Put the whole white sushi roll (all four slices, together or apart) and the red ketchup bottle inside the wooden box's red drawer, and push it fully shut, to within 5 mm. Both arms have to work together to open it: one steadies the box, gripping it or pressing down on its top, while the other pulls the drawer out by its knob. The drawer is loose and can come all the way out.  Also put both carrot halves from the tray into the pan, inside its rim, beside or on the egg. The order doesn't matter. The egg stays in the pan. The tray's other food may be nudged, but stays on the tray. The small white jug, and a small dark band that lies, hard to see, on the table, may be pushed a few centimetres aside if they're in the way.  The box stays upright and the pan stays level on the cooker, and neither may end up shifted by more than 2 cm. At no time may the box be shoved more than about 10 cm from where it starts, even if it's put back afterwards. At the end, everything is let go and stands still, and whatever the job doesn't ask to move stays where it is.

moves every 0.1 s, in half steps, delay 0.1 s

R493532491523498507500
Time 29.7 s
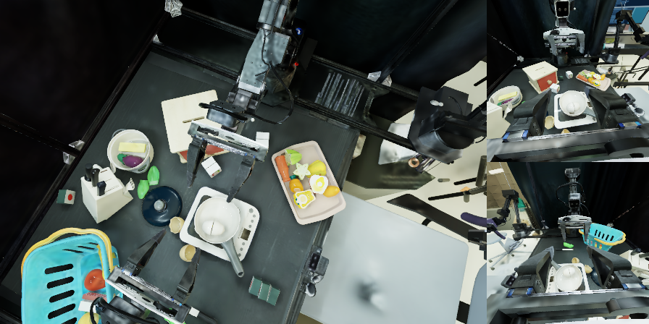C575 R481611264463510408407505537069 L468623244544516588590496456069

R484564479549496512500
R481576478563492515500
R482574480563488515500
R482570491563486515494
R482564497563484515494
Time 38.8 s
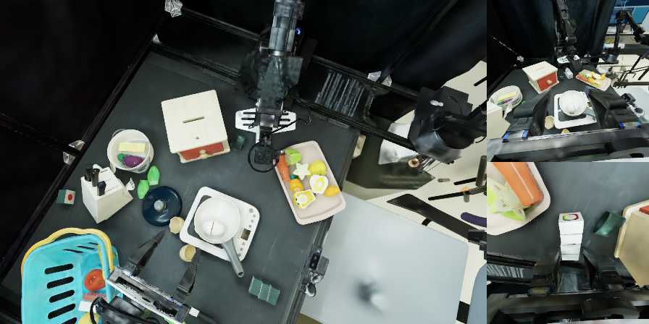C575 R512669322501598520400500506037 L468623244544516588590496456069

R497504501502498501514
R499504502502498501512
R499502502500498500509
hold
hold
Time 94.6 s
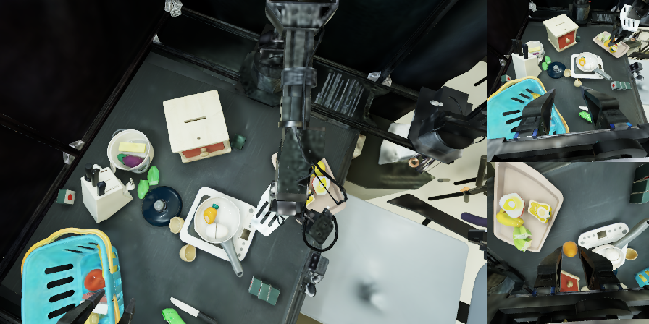C575 R509650263500600501430501429029 L441623220521561577597500474052

R376482461497552501490
R389482466497546501490
R416484472496534500490
R440484477496524500490
R466486483496514500490
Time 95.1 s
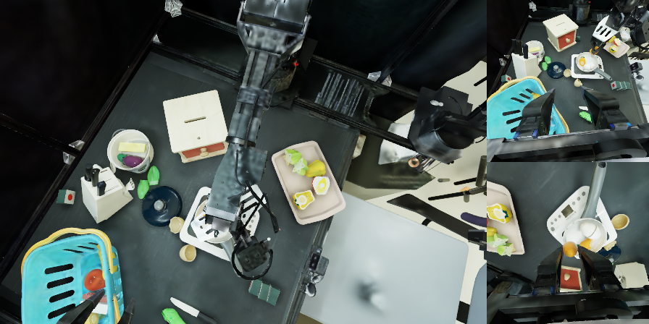C575 R489649259500600502412501453029 L441623220521561577597500474052

R482486487496506500490
R491488490
R492488493
R492488493
R492488493
R492488493
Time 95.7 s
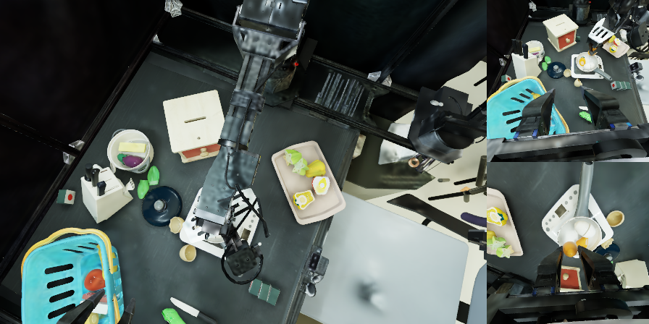C575 R486649257500600501410501456029 L441623220521561577597500474052

R495492496
R499494497
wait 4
R500536500
R502574501
R503584503
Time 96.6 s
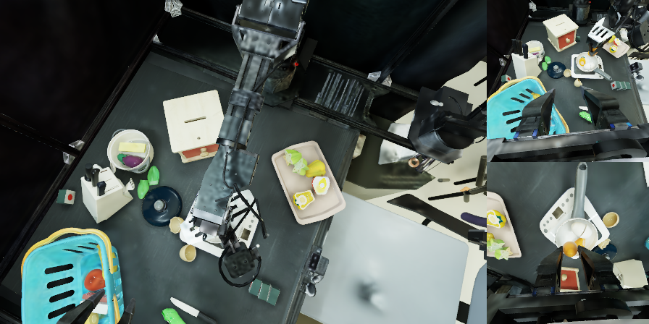C575 R485650256499600498410499457029 L441623220521561577597500474052

R505578508
R505550508
R505530508
R505520508504500500514
R505516508504500500513
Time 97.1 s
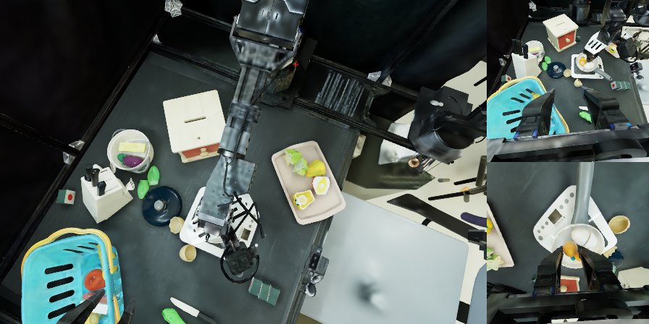C575 R485659255499600498410498457030 L441623220521561577597500474052

R505518510504500500510
R505516508
R506512507
R504506506
R500506504
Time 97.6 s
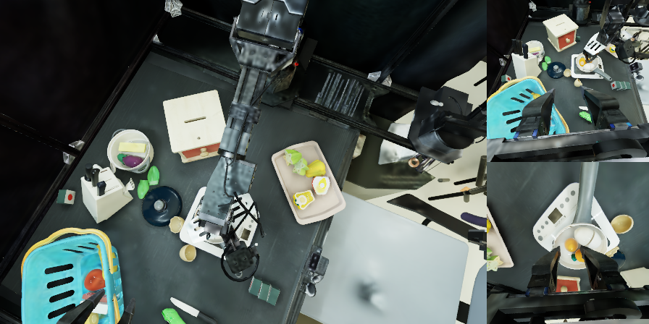C575 R485660256499600499410499457040 L441623220521561577597500474052

R501504503
hold
hold
R501452503
R504404506
R516374530497500501514
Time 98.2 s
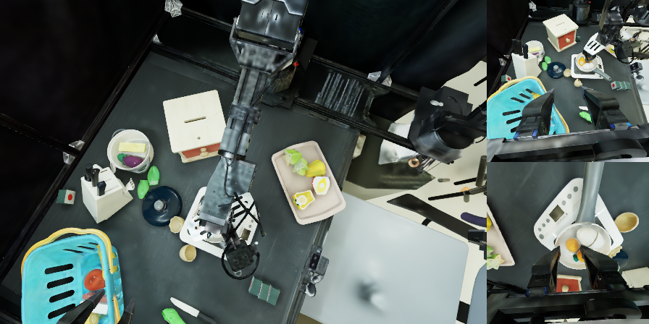C575 R486659258500600502410501457040 L441623220521561577597500474052

R530368552493500502514
R538392568493498502519
R541416573496498500512
R532440557497500501511
R524456543498500499506
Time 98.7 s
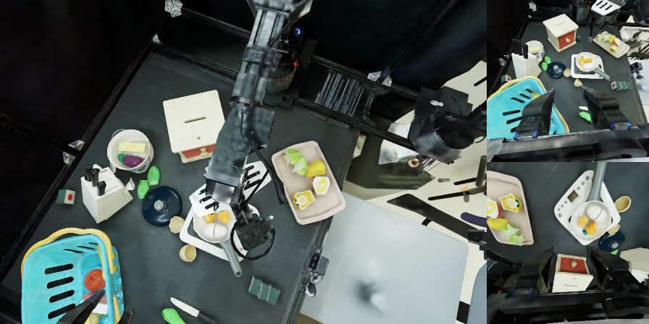C575 R492638270499600501410500457065 L441623220521561577597500474052

R514474525
R507484509
R506490502
R504492500
R504492500
R503490499
R504492500
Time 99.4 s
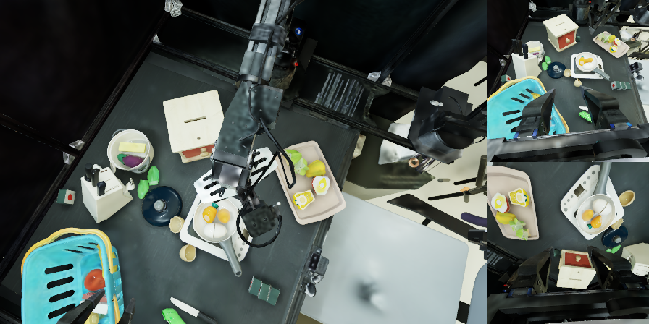C575 R494635274500600501410500457069 L441623220521561577597500474052

R502494501
hold
hold
hold
hold
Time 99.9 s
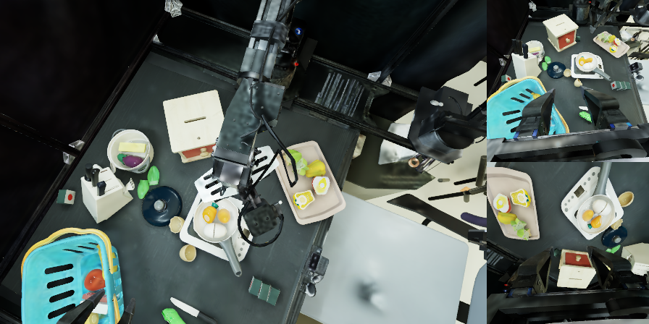C575 R494634274500600500410500457069 L441623220521561577597500474052

hold
hold
hold
hold
hold
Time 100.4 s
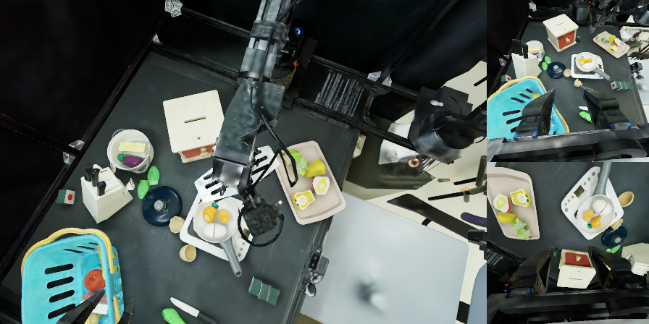C575 R494634274500600500410500457069 L441623220521561577597500474052

hold
hold
hold
hold
hold
